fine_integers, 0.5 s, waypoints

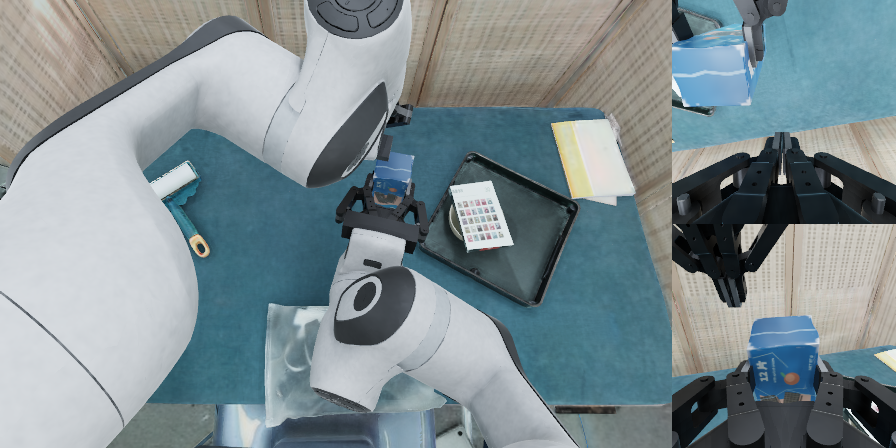R 522 -95 302, 94 -20 -27, -21 -98 2, 46. L 602 -55 354, 36 -10 -93, 19 98 -3, 1. Camera 226 -19 863, 37 1 -93, 4 -100 1
52158,-9528,30206,23853,-2358,18081,4644,60235,-5513,35449,2598,27547,-905,139

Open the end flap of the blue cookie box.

52972,-9077,30491,23840,-2220,18569,4629,59578,-8554,35280,2647,27339,-412,29
